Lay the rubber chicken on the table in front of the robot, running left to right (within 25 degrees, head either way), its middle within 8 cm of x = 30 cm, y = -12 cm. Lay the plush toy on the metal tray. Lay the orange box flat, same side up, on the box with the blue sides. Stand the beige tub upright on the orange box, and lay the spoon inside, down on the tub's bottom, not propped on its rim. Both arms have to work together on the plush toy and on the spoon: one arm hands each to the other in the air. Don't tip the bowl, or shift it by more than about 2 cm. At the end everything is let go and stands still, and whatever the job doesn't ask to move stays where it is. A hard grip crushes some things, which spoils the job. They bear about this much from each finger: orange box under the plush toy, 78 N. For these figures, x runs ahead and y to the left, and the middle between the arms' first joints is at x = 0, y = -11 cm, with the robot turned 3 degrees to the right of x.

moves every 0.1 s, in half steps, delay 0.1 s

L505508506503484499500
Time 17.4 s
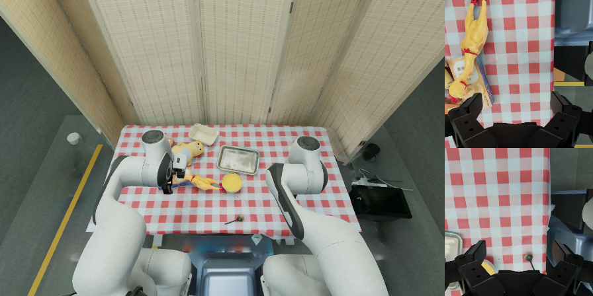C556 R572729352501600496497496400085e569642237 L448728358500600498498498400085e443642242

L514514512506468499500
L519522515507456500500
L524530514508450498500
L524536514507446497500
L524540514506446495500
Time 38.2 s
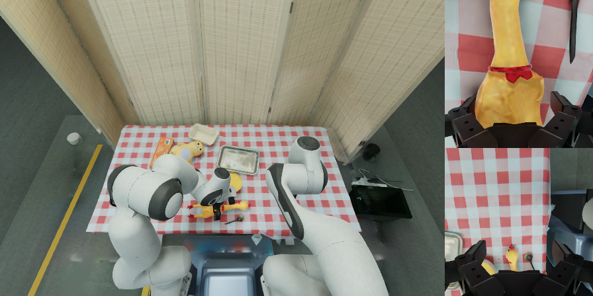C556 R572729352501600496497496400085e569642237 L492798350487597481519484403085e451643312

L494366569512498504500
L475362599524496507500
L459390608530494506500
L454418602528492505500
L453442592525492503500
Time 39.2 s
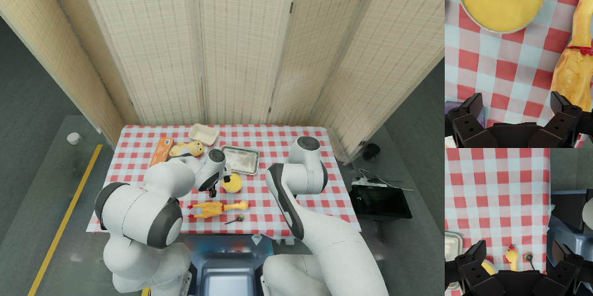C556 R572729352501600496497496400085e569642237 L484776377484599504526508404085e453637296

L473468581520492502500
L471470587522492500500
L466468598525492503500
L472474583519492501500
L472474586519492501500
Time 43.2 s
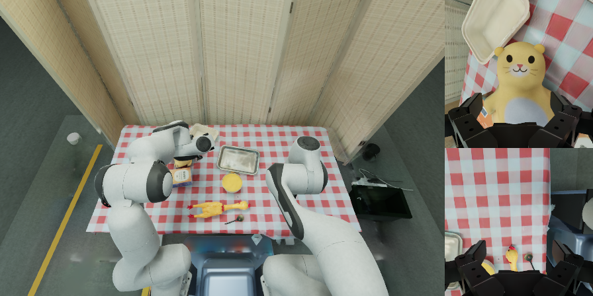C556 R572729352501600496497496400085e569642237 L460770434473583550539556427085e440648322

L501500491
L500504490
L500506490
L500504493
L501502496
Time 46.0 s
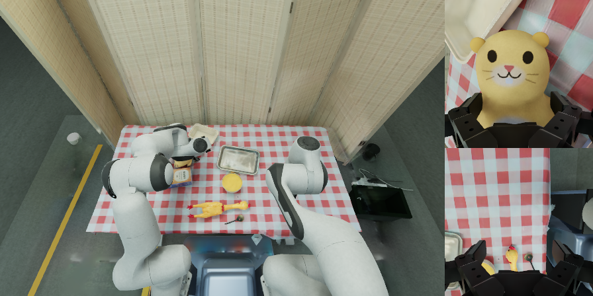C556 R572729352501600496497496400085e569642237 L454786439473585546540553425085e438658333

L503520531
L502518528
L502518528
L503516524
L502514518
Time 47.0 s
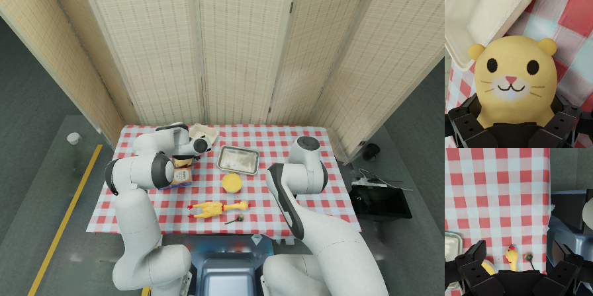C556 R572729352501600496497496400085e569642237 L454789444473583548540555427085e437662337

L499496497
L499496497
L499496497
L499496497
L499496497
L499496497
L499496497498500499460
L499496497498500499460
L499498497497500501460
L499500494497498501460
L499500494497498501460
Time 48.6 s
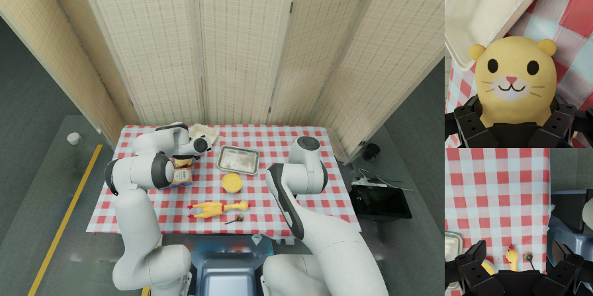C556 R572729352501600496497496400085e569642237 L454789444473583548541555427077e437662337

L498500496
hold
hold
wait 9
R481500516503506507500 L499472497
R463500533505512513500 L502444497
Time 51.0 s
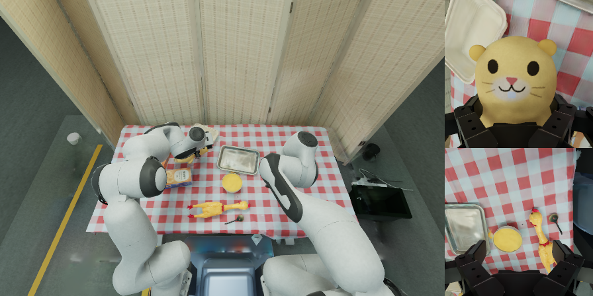C556 R553729368478597508478503402085e571638246 L463774436486592538523540411077e435652326

R434500571507520525500 L549452485488534492490
R445498562505518521500 L538458490492528494490
R440500566505518521500 L540454488491530496490
R434500571506520526500 L544452486489534495490
R445500562505518521500 L536458491492526494490
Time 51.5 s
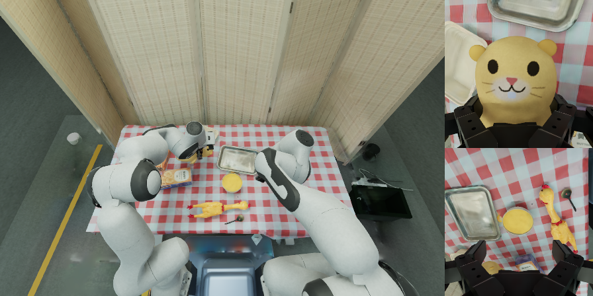C556 R543728376468593515468504405085e572637253 L471769431498596529506529405077e432650322

R440502566505518521500 L540454491492528494490
R435500572506522523500 L542454488489532495490
R445498562505518521500 L535458495491526496490
R439500567507518522500 L539454496491530496490e498496492
R434500574507520525500 L544452496488532492490e497498498
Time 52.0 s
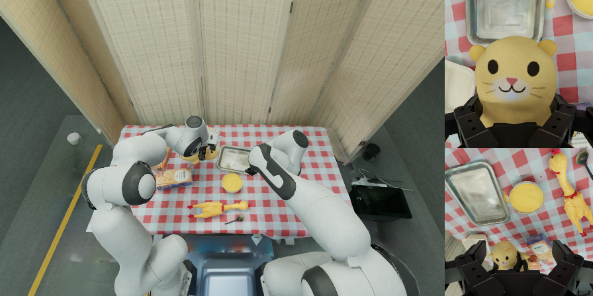C556 R533728385458588523458504409085e572635260 L479765424506598518487519403077e429649320

R447500563505516521500 L535454505492526494490
R443508565507518522500 L540448506492528494490
R439514570508518523500 L544444506490532493490
R452514559507514517500 L535450512493524493490
R455524554505510511500 L539452515491522492490
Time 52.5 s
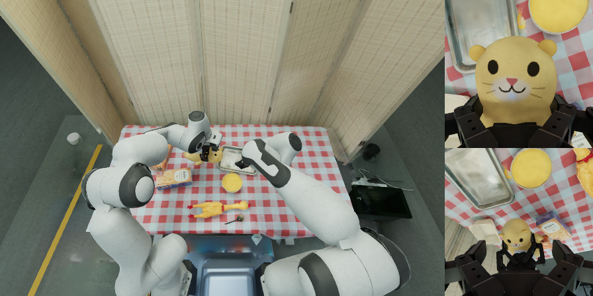C556 R523728394449580532447501415085e571634267 L486760417511599506467509406077e429648319

R459528552503506507500 L536456518491522492490
R462528551504504505500 L537460516491522489490
R465526547504504505500 L536464522492518487490
R472524541 L533468526494514488490
R478520536 L529470525494512488490
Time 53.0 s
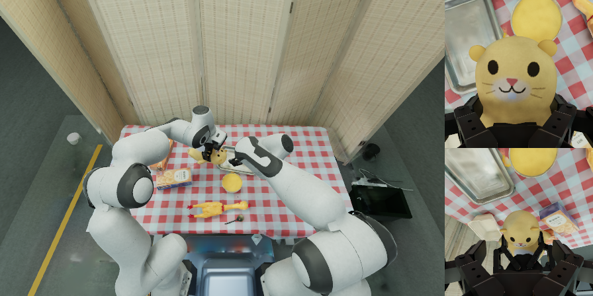C556 R517732399447578534444499417085e568634276 L491756413512599496453503412077e429648319

R481516531 L528470527495510489490
R483514527 L528470527495510489490
R483512527 L527470528495508489490
R483514525 L527470528497508491490
R483514525 L527472528497508491490
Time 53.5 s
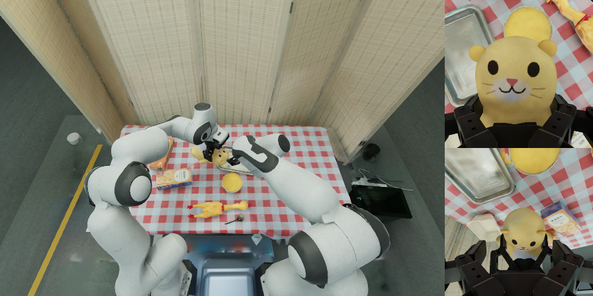C556 R515735401447578534444498417085e567634280 L494754411514598490445499416077e428650321

R486512524 L524474529498506492490
R487510523 L522478532500502493490
R490506522 L517480536500498493490
R491504520 L514482536502496494490
R492502519 L514482536502496494490
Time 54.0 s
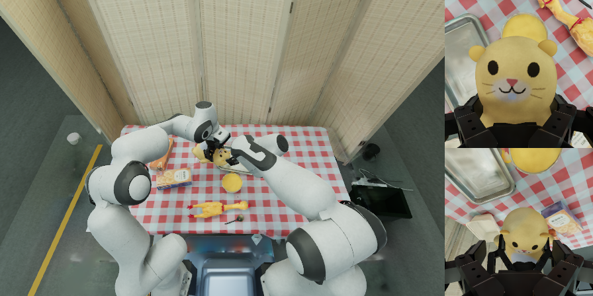C556 R514736402447578534444498417085e566635281 L496753410515598487442498419077e427651322

R490504518 L514482536502496494490
R491504516 L510484534502496494490
R493504510 L507488529
R495504507 L501494520
L499498509
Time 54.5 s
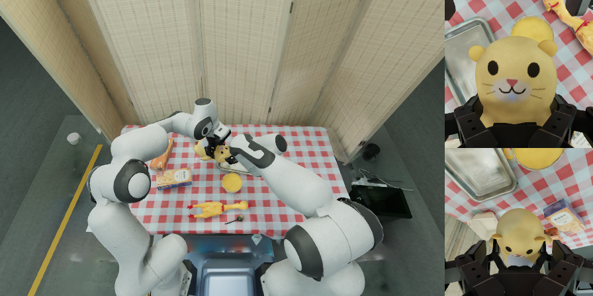C556 R513737404447577536444499417085e565635283 L497751414518598487442500418077e427652324

hold
R502496497
R502496497 L497498498
R502496497 L497498498
R502496497 L494498498
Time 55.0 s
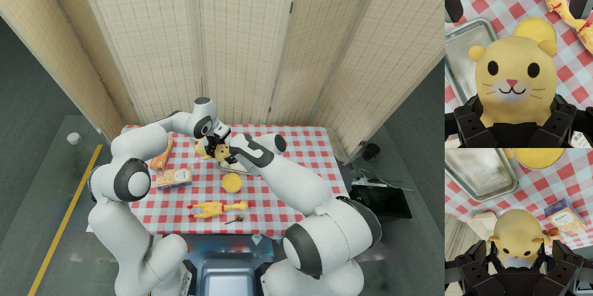C556 R512737405447577536444500417085e565635284 L498751415519597487443500418077e426653325

R502496497 L494500498
R502496497 L494500498
R502496497 L494498498
R502496497 L494500498
R502496497 L494500498
R502496497 L494500498
R502496497 L495502497
R502496497 L495502497
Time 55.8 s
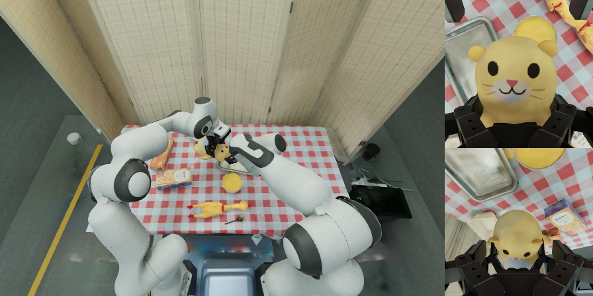C556 R512737405447577536444500417085e565635284 L498750415518598488443500418077e427653325

R502496497 L498504496
R502498497 L498504496
R502498497
R502500497
R502502497
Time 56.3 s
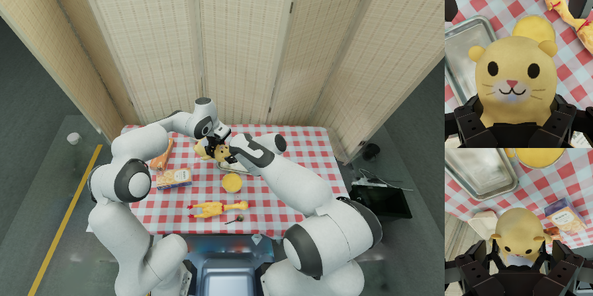C556 R512736405447577536444500417085e565635284 L497751415517598488443500418077e427653325

R503502495
R503504495
R503504495
R502502497
hold
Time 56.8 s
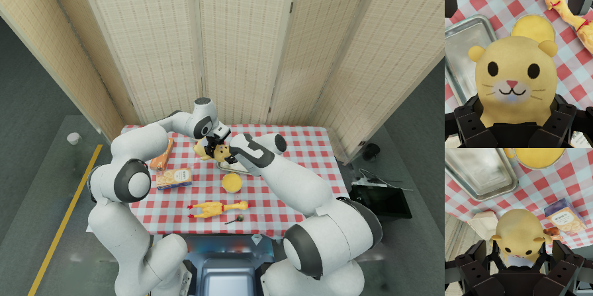C556 R512737405447577536444500417085e565635284 L497751415517598488443500418077e427653324

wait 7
R490514508
R479526517498498499500
R470538523
R462548530
R464544531
R462546537
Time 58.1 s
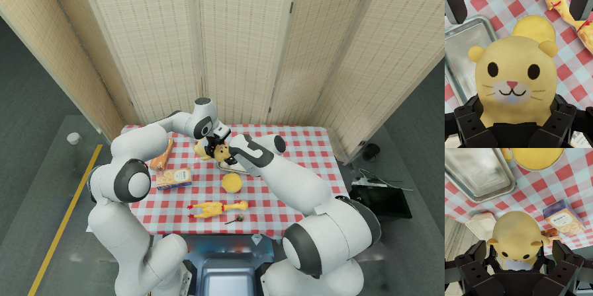C556 R511739404447577535444499417085e565635285 L497751415518598488443500418077e427653324

R464542541
R464540541
R468534539
R469532537
R472530537
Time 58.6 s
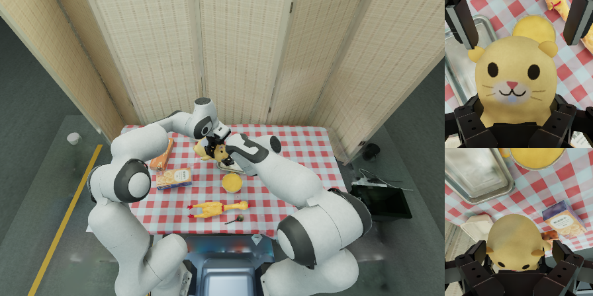C556 R508743406446577534445498417085e562636290 L497751415518598488443500418077e427653324

R472530537
R472532534
R472532534
R473530532
R477526530
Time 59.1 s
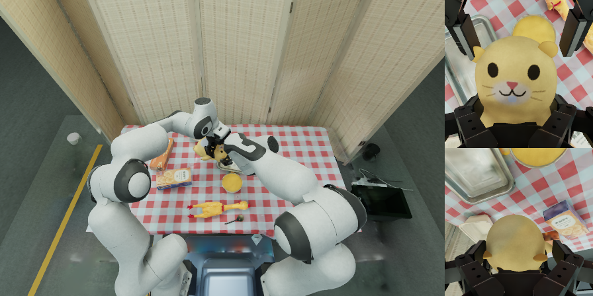C556 R507746407446577534445498417085e561637292 L497751415518598488443500418077e427653324

R480522530
R481518528
R482518526
R482518526
R482520522
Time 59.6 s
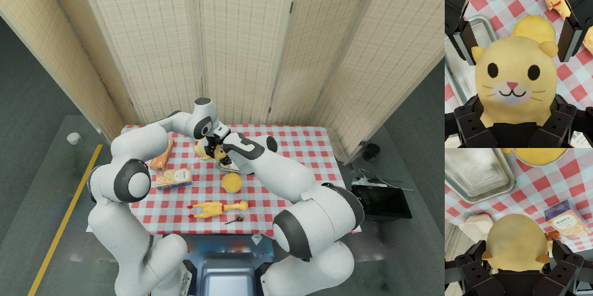C556 R506746408446577534445499417085e560638294 L497751415518598488443500418077e427653324

R489518516
R493514510
R498506503
R503496499
R503492495
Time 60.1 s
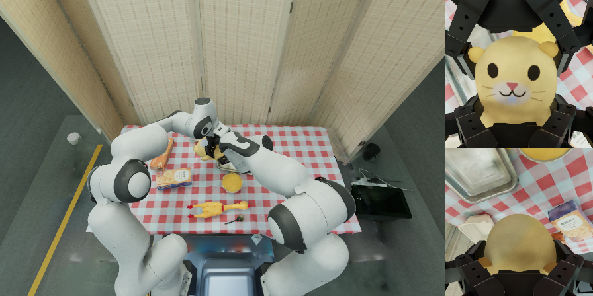C556 R503749411447578535444499417085e558639298 L497751415518598488443500418077e427653324

R503492495
R503492495
R503492495
R503492495
R503492495
R503492495
R503492495
R503494495500498500460
R505496493500498500460
R505498493500498500460
R503502495499500502460
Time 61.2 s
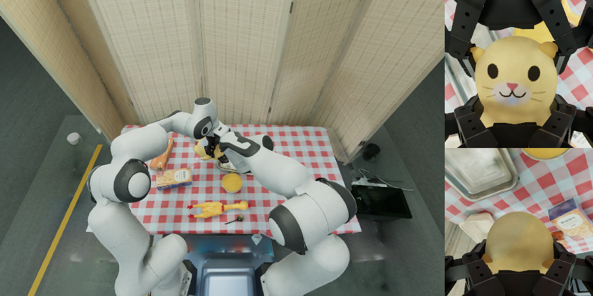C556 R503748411447577535444500417074e559639298 L497751415518598489443501418077e427653324

R503502495499500502460
R503502495499500502460
R503502495
R502502497
hold
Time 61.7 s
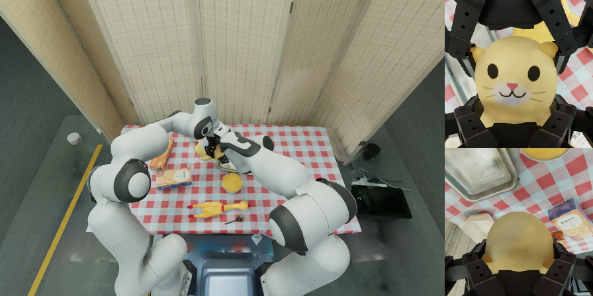C556 R504748411447577535444500417074e559639297 L497751415518598488443501418077e427653324

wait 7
L499498504
L499498504
L499498504
L499498504
L499498504
L499498504
L499498504
L499498504500500500514
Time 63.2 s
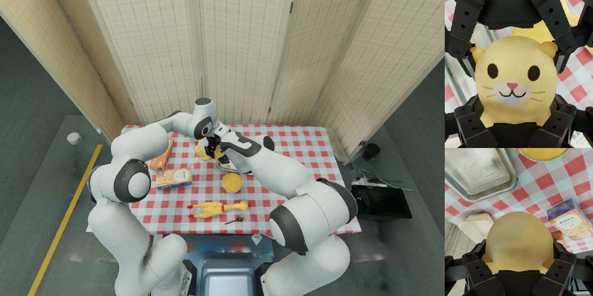C556 R504748411446577535445499417074e559639297 L497751414517598488443500418076e427653324

L499498504500500500509
L498498503500500500509
hold
R494498501 L502502497
R490498500 L505504493
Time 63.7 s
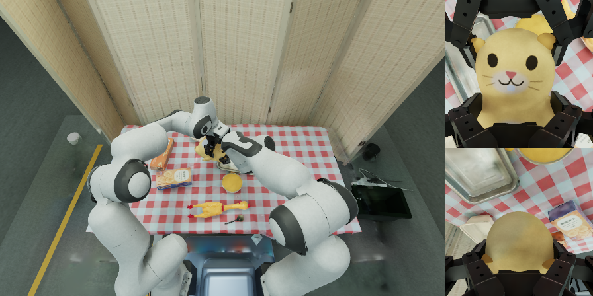C556 R505749411447577535444499417074e559639297 L496750416517598489444500417085e427653324

R490496500 L505504493
R490496500 L506504495
R490496500 L506504495
R490496500 L506504495
R492496502 L505504493
R493496503 L498476499
R495496504 L492448504
R497496505 L484420509
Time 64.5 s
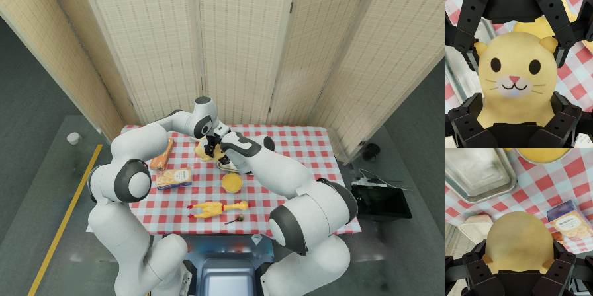C556 R504749410447577535444499417074e559639297 L497750415517598488443500418085e427652324

R499496504 L476396513
R499498504 L472402512
R526508515499494497490 L447438510504510505500
R549516527499486494490 L427476508503524509500
R553518529497486493490 L432498504502522508500
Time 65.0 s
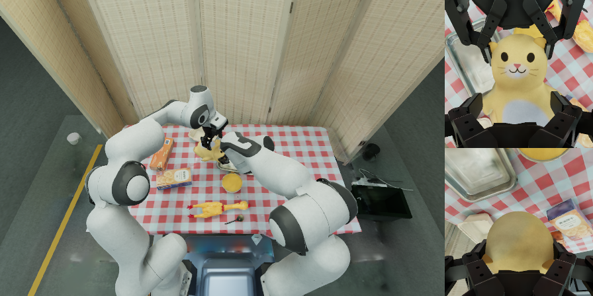C556 R504748411446577534445499416074e559639297 L493737418517598488440500420085e427651322

R569528538497480491490 L424518508503524509500e494496491
R577538544495476489490 L416530512506528512500e492498494
R579546547495474489490 L410536513507530515500
R584552554494474488490 L404540512506532516500
R588556556495472487490 L404546509506534516500
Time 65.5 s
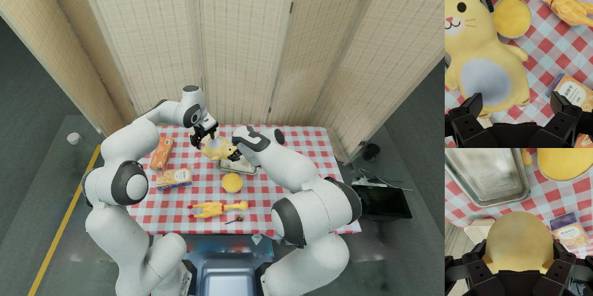C556 R516750415445579528455501411074e561640301 L480741420512598486427499432085e425651321

R583556555495472487490 L407548508507534515500
R583556555495472487490 L408550509505534513500
R584554554494472488490 L409552512506534512500
R584554551494472488490 L412552515506532512500
R576558545494474488490 L414552516508532510500
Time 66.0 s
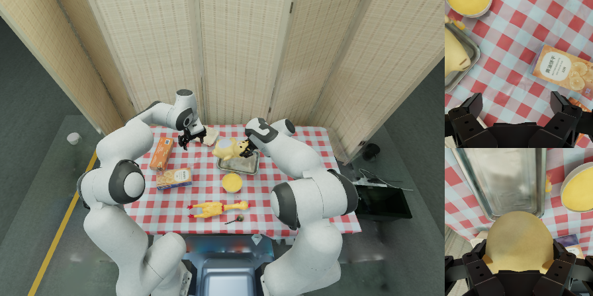C556 R531755423447582519469502405074e563644310 L463748421501599486414494449085e422652322

R568564539494478488490 L413552517509534511500e480508501
R555566533492480490490 L415550517509534511500e481506499
R538572522493486493490 L414550516509534511500
R527574514495490494490 L412550515509534511500
R520574509495492494490 L417548515509534511500
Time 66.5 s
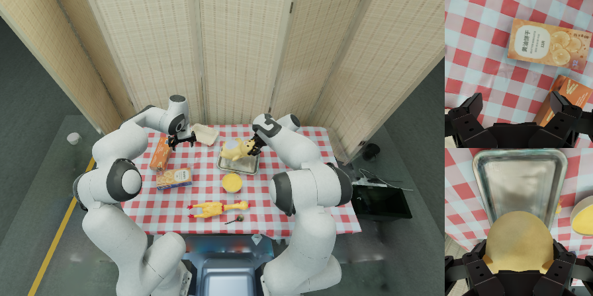C556 R540763429448585513479502402074e565649319 L447757424493599489406490468085e418654323

R515572506495494497490 L414550516508534510500
R514570507498496496490 L414552516508536510500
R513566509 L415550517508534510500
R512560511 L417550518509534508500
R509552511 L420548517509534508500
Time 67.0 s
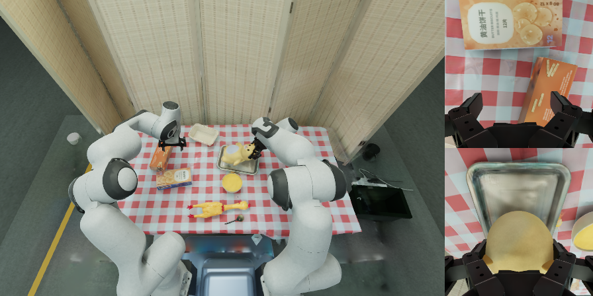C556 R541772428450586510481500402074e564653324 L431766426485599493402484488085e414657323

R506544512 L427544515509532508500e478510497
R505536513 L443534512508526506500e485506497
R505530513 L454526510508522506500
R505524513 L462520510507520507500
R506522512 L467516509507518507500
